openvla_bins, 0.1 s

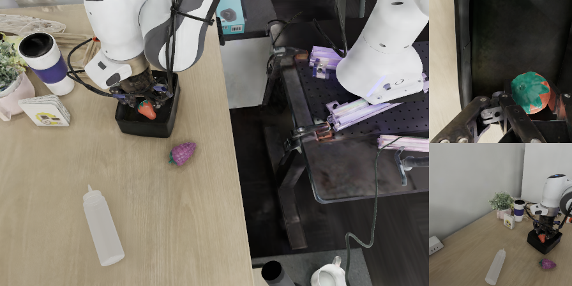R -172 -87 837, 3 49 87, 100 4 -5, 42. Camera 757, 0 -48 -88

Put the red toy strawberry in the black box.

128 129 130 128 128 128 7
